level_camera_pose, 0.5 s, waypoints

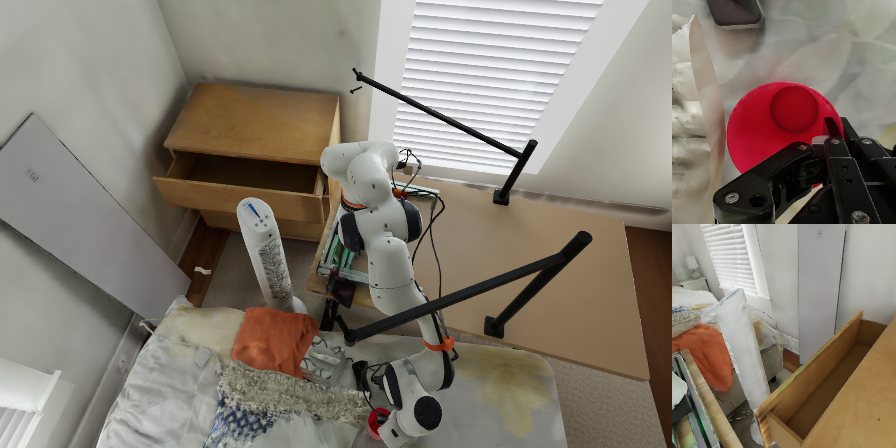R 171 1298 155, -12 99 4, 98 12 -14, 5. Camera 2065, 0 82 57, 100 0 0
R543825289488599504598512486005

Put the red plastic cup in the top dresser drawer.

R549809304491600501598509483000
